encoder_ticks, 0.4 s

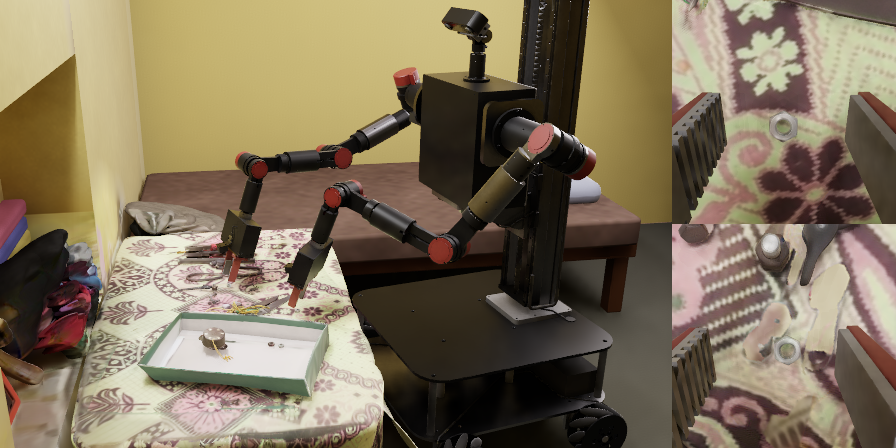R joints 161 -104 -87 -22 -9 75 4, 623 -158 40, 32 4 -95, 12 -99 0, 42. L joints -121 -108 138 -74 -7 88 -13, 498 45 39, 26 -22 -94, -64 -77 0, 43. Camera 992 1675 855, -32 -88 -34, -94 34 0
3883,870,1063,1798,1946,2902,2097,42,675,815,3623,1205,1964,3048,1895,43

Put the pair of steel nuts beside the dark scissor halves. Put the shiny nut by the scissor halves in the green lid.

3880,872,1063,1797,1946,2897,2096,25,677,816,3620,1208,1961,3045,1898,26
